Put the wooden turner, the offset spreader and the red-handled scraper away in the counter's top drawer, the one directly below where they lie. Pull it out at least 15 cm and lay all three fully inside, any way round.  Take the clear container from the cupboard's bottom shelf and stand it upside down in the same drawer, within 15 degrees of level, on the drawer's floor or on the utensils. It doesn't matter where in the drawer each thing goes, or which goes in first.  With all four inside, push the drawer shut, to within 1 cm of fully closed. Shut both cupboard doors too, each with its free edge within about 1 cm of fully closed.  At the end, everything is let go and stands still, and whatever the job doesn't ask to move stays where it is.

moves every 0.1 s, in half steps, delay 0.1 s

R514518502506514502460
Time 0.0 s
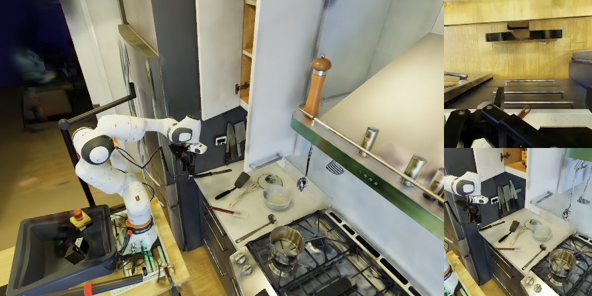C537 R451750520484597481460512591088e370653461

R526534503514530506460
R538552505520544509460
R544562505524550513460
R548564506524554513465
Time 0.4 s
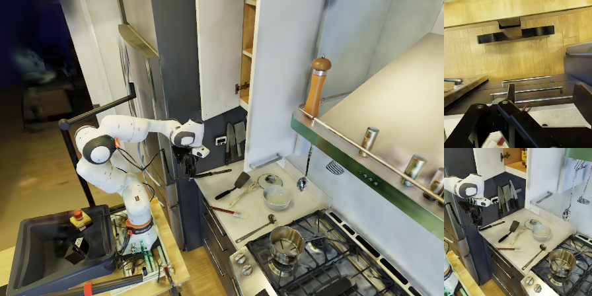C537 R454754520481597488470506595062e372652463

R548564508524554513474
R548562510524556511484
R546560509524556511494
R546562507524556511500
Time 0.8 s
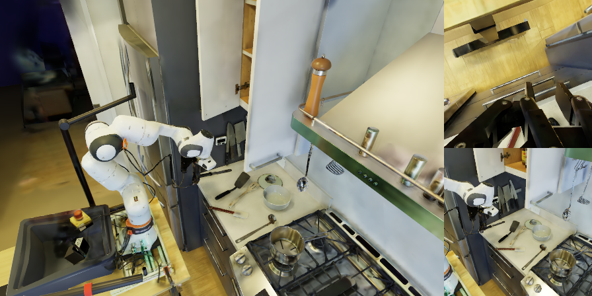C537 R461763521474596506495493600031e380650466

R546564505524554511500
R546568501526554509500
R546574499526554507500
R546580493528552505500
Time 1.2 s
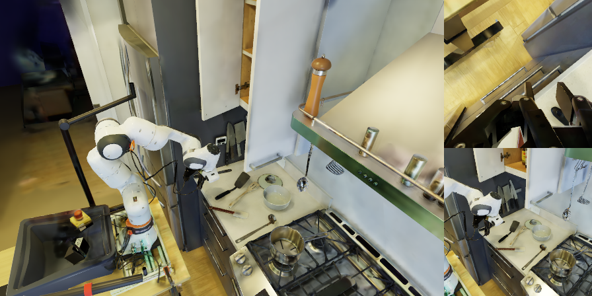C537 R467772522474593525522481596032e389649468

R546586487528550503500
R545590481528546501500
R541594475528544497500
R533578479522532497500
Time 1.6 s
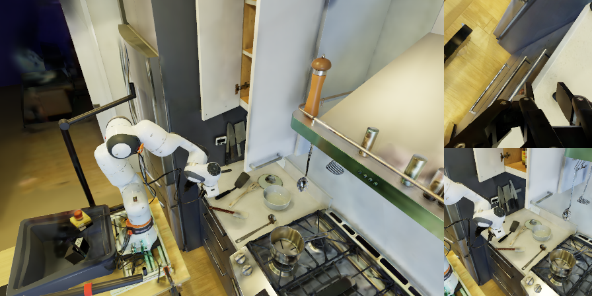C537 R474784521481588544545468583032e398649471

R529580475518528495500
R529580475518528491500
R529582475518528489500
R525590469518526487500
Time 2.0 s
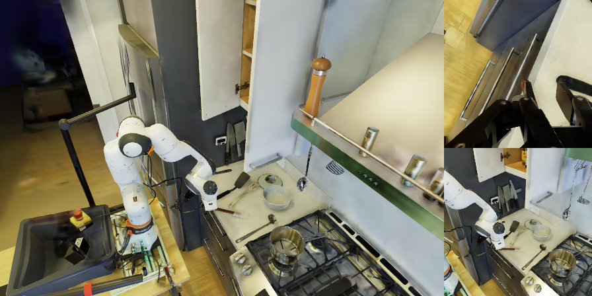C537 R478795518491582557557458570032e410651474

R525594463516524487500
R527598459517524485500
R527576467512518488500
R531576469516518487500
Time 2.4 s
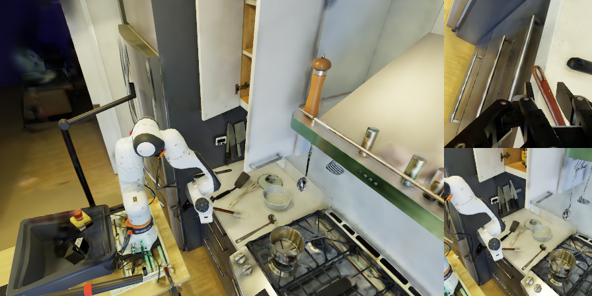C537 R479808513503577564563449559032e423655479

R537576469519518485500
R537580467521522483500
R533572467516518487500
R529570469514516488500
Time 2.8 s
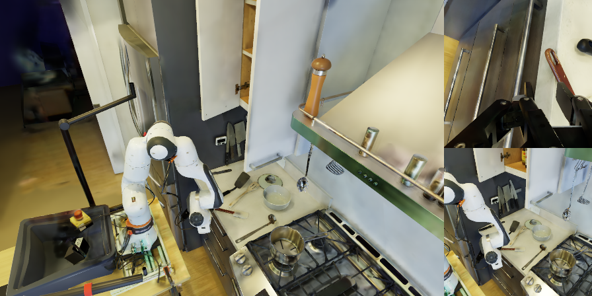C537 R482818510514571569564440548032e436661481

R529560473512514488500
R529552479510514488500
R527544481510512490500
R523538483508512490500
